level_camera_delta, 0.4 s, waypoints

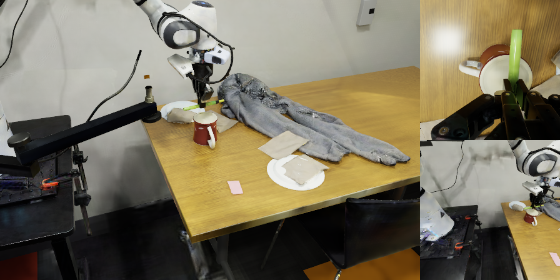R -20 626 1176, -1 100 3, -44 -3 90, 12. Camera 779, 1 55 83, 100 -1 0

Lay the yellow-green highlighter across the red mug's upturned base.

R509509507497502500489
